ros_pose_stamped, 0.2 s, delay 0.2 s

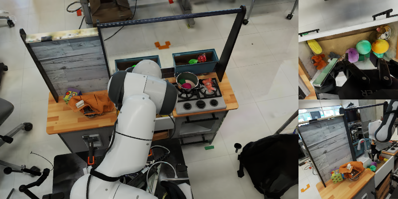R 604 -94 32, 4 -2 -100, 17 99 -1, 63. Camera -139 -80 1271, 53 -6 -84, -12 -99 0
pose: {position: {x: 0.6041, y: -0.0939, z: 0.0317}, orientation: {x: 0.083, y: 0.996, z: -0.006, w: 0.019}}
gripper: {position: 0.0626}

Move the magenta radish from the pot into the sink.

pose: {position: {x: 0.6083, y: -0.1585, z: 0.0790}, orientation: {x: 0.054, y: 0.998, z: 0.002, w: 0.020}}
gripper: {position: 0.0634}
